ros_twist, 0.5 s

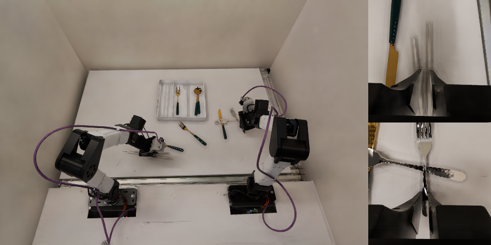R 357 -328 18, 57 20 -79, 33 -95 0, 11. L 199 128 24, -12 -68 -72, -98 20 -2, 13. Camera -186 10 954, 52 -2 -86, -3 -100 1

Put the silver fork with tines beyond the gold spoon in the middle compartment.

right_twist: {linear: {x: 0.002, y: 0.000, z: 0.031}, angular: {x: 0.00, y: -0.01, z: 0.01}}
right_gripper: {position: 0.000}
left_twist: {linear: {x: -0.003, y: -0.001, z: 0.022}, angular: {x: 0.00, y: -0.02, z: 0.00}}
left_gripper: {position: 0.023}
